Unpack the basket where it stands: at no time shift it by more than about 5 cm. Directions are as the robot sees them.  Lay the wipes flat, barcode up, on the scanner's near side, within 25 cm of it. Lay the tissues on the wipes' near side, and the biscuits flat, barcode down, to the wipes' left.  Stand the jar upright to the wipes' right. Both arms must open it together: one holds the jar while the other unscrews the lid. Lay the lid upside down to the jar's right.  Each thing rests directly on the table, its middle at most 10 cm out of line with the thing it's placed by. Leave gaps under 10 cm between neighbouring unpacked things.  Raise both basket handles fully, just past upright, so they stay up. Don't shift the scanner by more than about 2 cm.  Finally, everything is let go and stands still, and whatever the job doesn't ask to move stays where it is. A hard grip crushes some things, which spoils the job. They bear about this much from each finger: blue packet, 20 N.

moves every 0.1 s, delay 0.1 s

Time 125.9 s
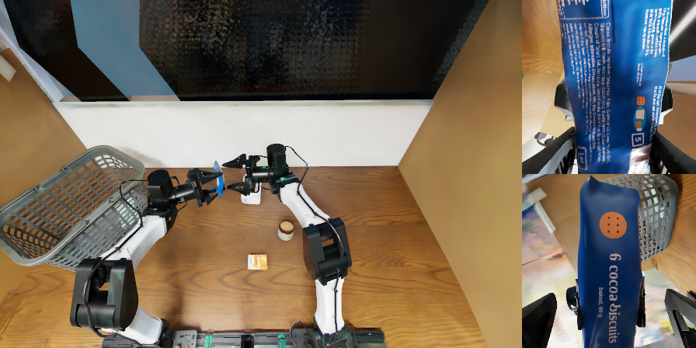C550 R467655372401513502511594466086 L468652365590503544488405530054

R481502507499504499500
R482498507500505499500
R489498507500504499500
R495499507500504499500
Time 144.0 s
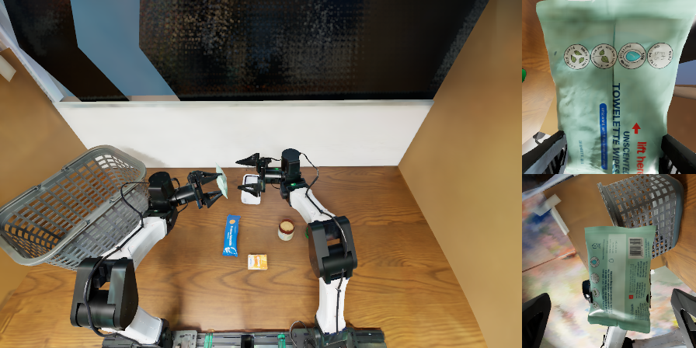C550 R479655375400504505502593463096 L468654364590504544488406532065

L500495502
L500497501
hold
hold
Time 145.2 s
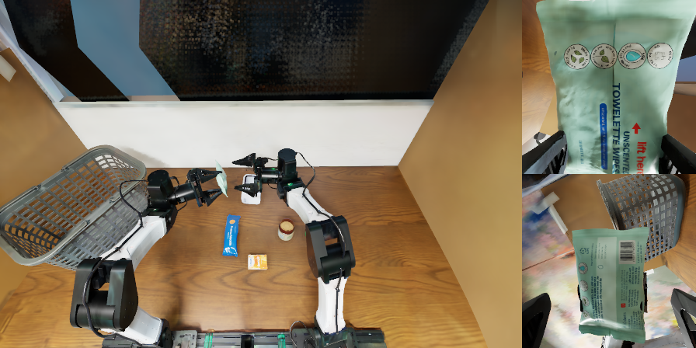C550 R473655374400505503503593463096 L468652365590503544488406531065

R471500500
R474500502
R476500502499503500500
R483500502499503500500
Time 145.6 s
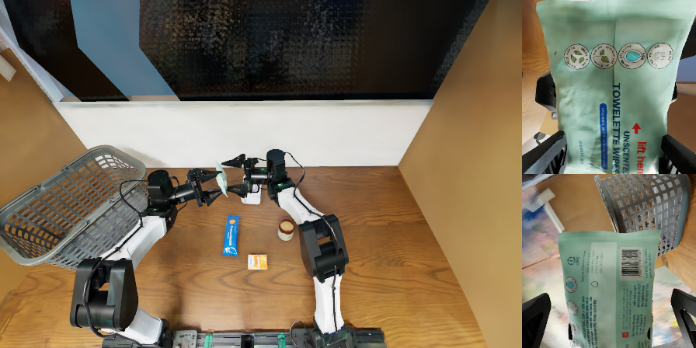C550 R467655374400505503504593464096 L468652365590503544488406531065

R489500501
R493500501
R494500500
R494500499
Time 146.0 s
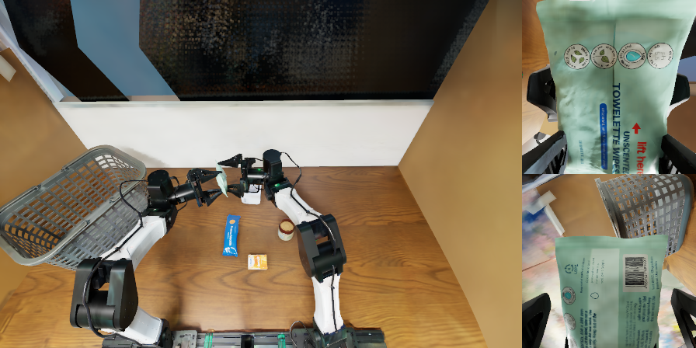C550 R464655374400505505503593464096 L468652365590503544488406531065

R494501499
R495500499
R497500499
hold
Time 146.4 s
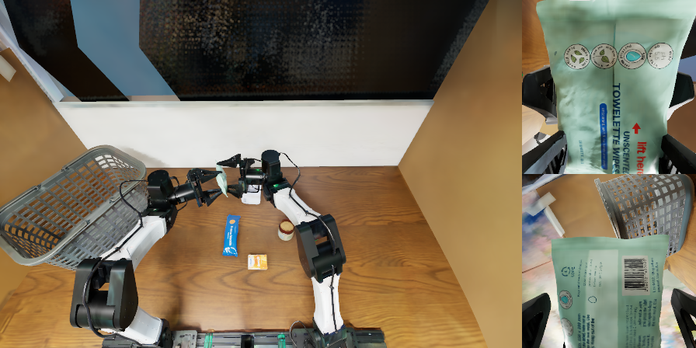C550 R463656374400505505503593463096 L468652365590503544488406530064

hold
R499500500501500500493
R499500500501500500493
R500500500501500500486
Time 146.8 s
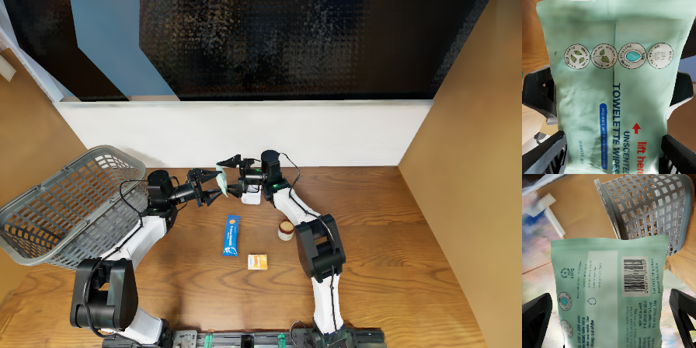C550 R463656374400505505503593462090 L468652365590503544488406530064

R500500500501500500486
R500500500500500500486
R500500500500500500486
R500500500500500500486
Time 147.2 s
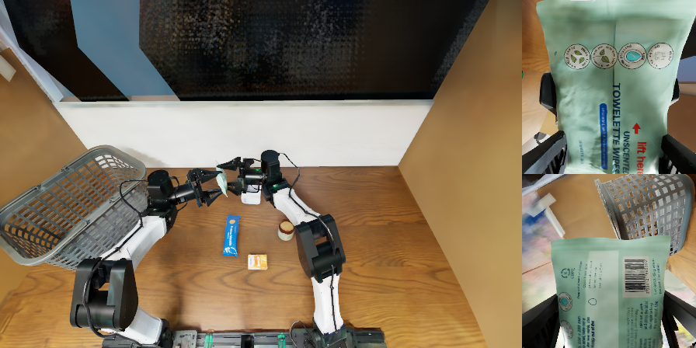C550 R463655374400505505503593463073 L468652364590503544488406531064

R500500500500500500486
R500501499500500500486
R500501499500500500493
R500501499500500500493
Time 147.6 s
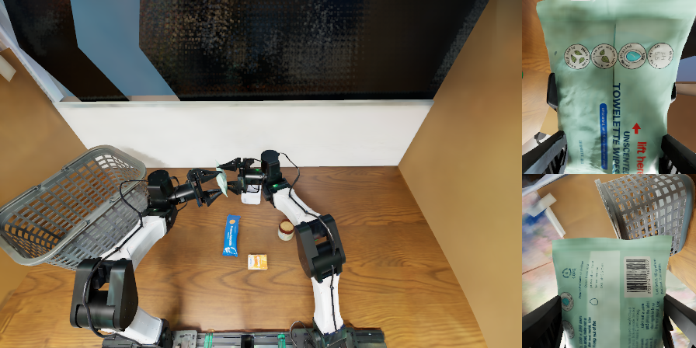C550 R463655374400505506503593463068 L468652364590503544488406531064

R500501499500500500493
hold
hold
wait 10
L500501500500500500534
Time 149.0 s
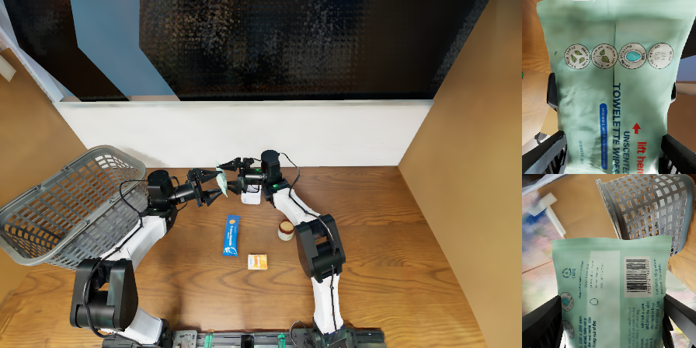C550 R463655374400505506502593463068 L468652364590503544488405530064

L500501500500500500534
L500501500500500500519
R501496501
R501496501
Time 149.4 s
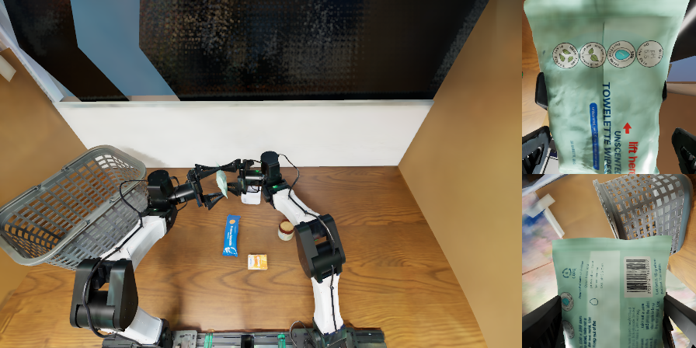C550 R463657374400505505503593462068 L468651364590503544488405530097

R501496501
R501496501
R501496501
R501496501 L485500495
R501496501 L470499490
R500496501 L457499486501500501500
R501496501 L450503483501500502500
R501496501 L457507487505500507500
R500496500 L464509492509500511500
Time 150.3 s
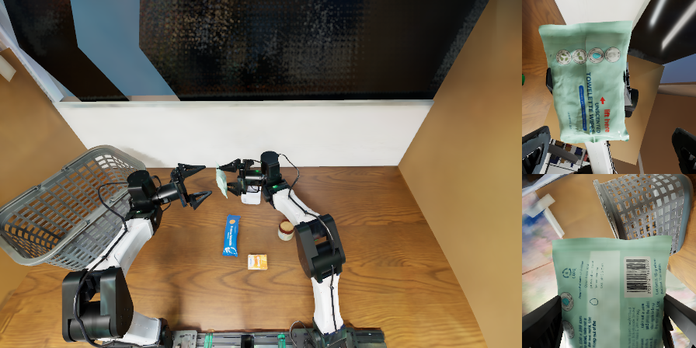C550 R463657374400505505503593462068 L455648362588503548488405529097

R502506498503501496490 L471503499517500516500
R505516497504503492490 L472492504526499519500
R510526494509506486490 L473489507530499523500
R514531491514508481490 L472493509529499524500
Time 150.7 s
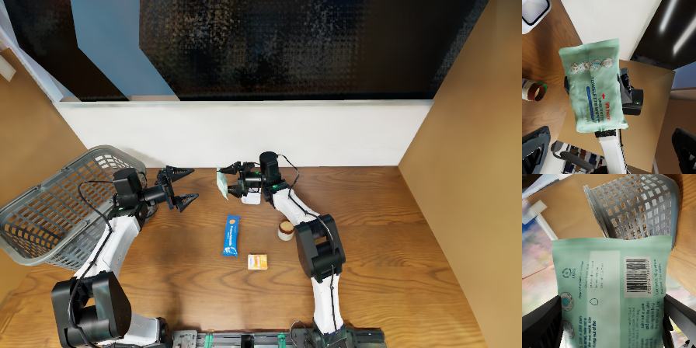C550 R463662373401512506509591459068 L446650361585512551500403523097

R519537488519507474490 L470494513529499527500
R523540488523506469490 L467499516527498528500
R526544489525503465490 L464504518526499530500
R527547488524501462490 L462506518525499532500
